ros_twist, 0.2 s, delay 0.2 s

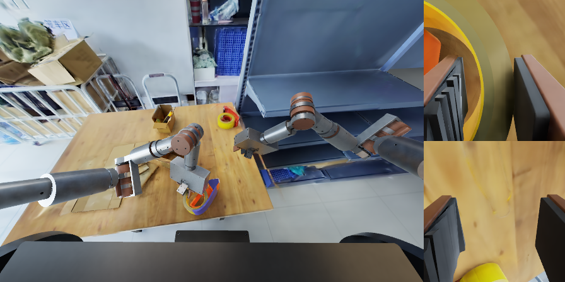R 510 -123 148, 27 45 -85, 0 88 47, 35. L 341 101 80, -34 17 -92, 46 89 -1, 20. Base. Head 0 52. Camera 156 -3 652, 63 1 -78, 0 -100 0

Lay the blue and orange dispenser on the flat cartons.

right_twist: {linear: {x: 0.000, y: 0.000, z: 0.000}, angular: {x: 0.00, y: 0.00, z: 0.00}}
right_gripper: {position: 0.033}
left_twist: {linear: {x: -0.021, y: 0.009, z: 0.243}, angular: {x: -0.02, y: 0.00, z: -0.01}}
left_gripper: {position: 0.000}
cmd_vel: {linear: {x: 0.000, y: 0.000}, angular: {z: 0.00}}
head: {pan: 0.00, tilt: 0.00}
